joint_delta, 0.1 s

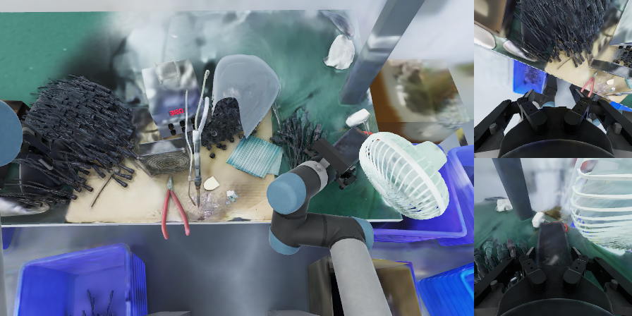R joints -187 -98 132 -173 -125 26, 478 -322 25, 54 -65 -53, -77 -64 1, 77. L joints -179 -97 68 -52 -94 -24, 354 369 232, -16 -8 -98, 42 -91 0, 85. Camera 142 -37 748, 42 0 -91, -1 -100 0

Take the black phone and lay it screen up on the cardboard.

R519472484549485515491
